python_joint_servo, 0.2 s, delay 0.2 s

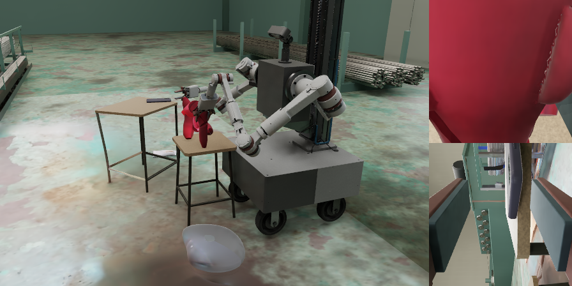R joints 126 -44 21 -48 34 128 -10, 346 -869 546, 90 43 -1, -1 0 -100, 39. L joints -140 -100 153 -105 -50 89 -2, 394 -146 576, 0 -62 -78, -100 -1 0, 54. Camera 983 1679 1142, -32 -88 -34, -94 34 0
right.servo_j([2.207, -0.765, 0.359, -0.836, 0.586, 2.236, -0.167])
right.gripper.move(0.039)
left.servo_j([-2.444, -1.752, 2.667, -1.841, -0.881, 1.552, -0.039])
left.gripper.move(0.054)

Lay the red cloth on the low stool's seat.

right.gripper.move(0.040)
left.servo_j([-2.433, -1.739, 2.679, -1.845, -0.879, 1.606, -0.033])
left.gripper.move(0.011)
